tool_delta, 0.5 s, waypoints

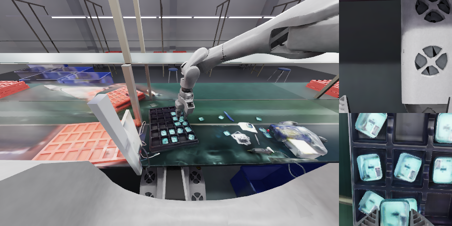R 85 457 505, -2 99 14, -97 1 -22, 35. L -264 806 55, 0 93 37, 100 0 -1, 118. Base. Camera 564, 0 63 78, 100 0 0

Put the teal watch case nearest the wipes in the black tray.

R491549516500500500496 L500501500500500500500 B499500500
